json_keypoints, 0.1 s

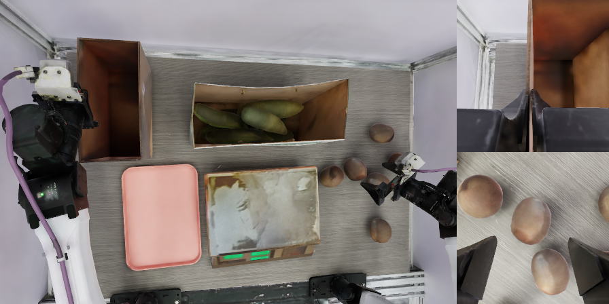R 377 -364 111, 50 43 -75, 63 -77 -2, 87. L 575 411 223, 85 1 -53, 1 -100 0, 4. Camera 455 204 852, -1 -17 -99, 0 -99 17
{"right": {"points": [317.2, -415.1, 201.9, 343.3, -322.7, 112.4, 411.1, -405.2, 110.6]}, "left": {"points": [472.4, 410.1, 286.4, 574.7, 398.8, 223.4, 574.4, 422.8, 223.3]}}

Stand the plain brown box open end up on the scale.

{"right": {"points": [317.2, -415.1, 201.9, 343.1, -322.4, 112.4, 411.3, -405.5, 110.6]}, "left": {"points": [469.2, 411.4, 298.3, 571.2, 401.9, 234.9, 571.0, 421.9, 234.8]}}
